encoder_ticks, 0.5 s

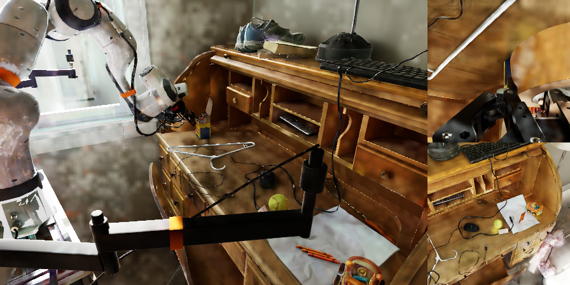R joints 33 39 -25 -113 -43 192 53, 710 197 283, 62 6 -78, -16 99 -5, 27. Camera 11 -854 751, 57 71 -41, 78 -62 0
2429,2495,1759,766,1555,4229,2653,27

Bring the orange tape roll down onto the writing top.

2479,2611,1719,817,1640,4321,2663,0
